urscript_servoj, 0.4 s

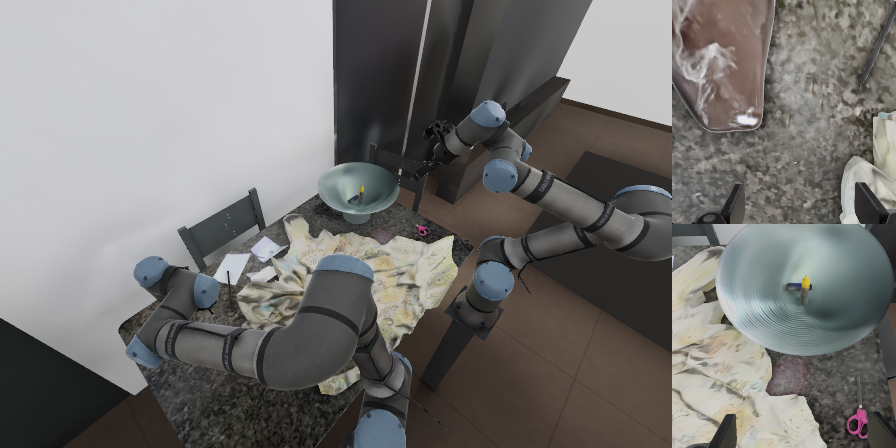R joints -73 -53 -112 -77 82 15, 371 -371 425, 49 1 -87, 0 -100 -1, 87. L joints -63 -110 -91 -70 85 31, 612 443 166, 3 -8 -100, -6 -99 8, 74. Camera -23 463 1066, 49 -50 -72, -72 -69 -1
servoj([-1.2744, -0.9200, -1.9530, -1.3399, 1.4368, 0.2603]) # right
rq_move(2) # right
servoj([-1.0922, -1.9114, -1.5869, -1.2258, 1.4810, 0.5353]) # left
rq_move(38) # left

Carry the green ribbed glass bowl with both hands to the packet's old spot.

servoj([-1.5596, -1.0997, -1.9511, -1.1656, 1.6740, 0.0549]) # right
servoj([-1.2367, -1.7899, -1.5534, -1.3436, 1.2783, 0.3353]) # left
rq_move(62) # left
